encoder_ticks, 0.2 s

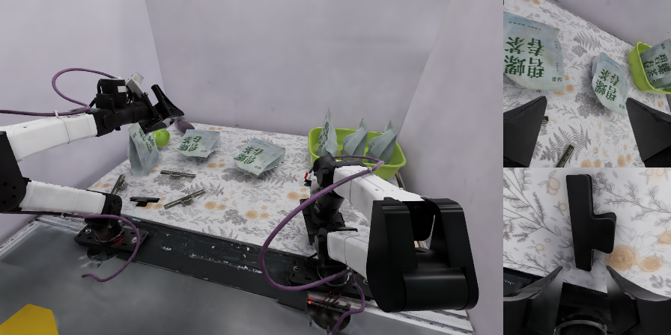R joints 13 42 22 -53 -2 -3, 105 -278 27, 26 8 -96, 30 -95 0, 46. L joints -3 49 38 -2 14 -33, 316 232 250, 94 -27 -22, -11 -82 56, 94. Camera -365 -186 576, 80 17 -57, 20 -98 -1
2198,2530,2294,1440,2028,2010,46,2018,2604,2475,2025,2207,1678,94

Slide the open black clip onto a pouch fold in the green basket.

2199,2548,2259,1489,2028,2005,46,2018,2604,2475,2025,2207,1678,94
